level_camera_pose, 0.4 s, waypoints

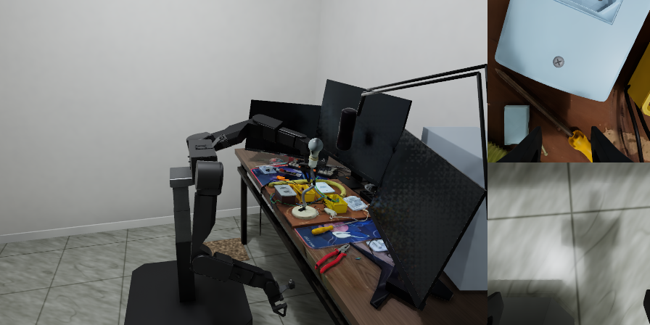R 170 1213 1373, 37 92 8, 19 1 -98, 99. L 351 736 1767, 11 98 -16, -81 0 -59, 35. Base. Camera 815, 0 34 94, 100 0 0
R542803593537592508519501402099 L588684692511598484419500441035 B500500500

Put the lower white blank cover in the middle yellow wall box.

L595692701511598482415500447036
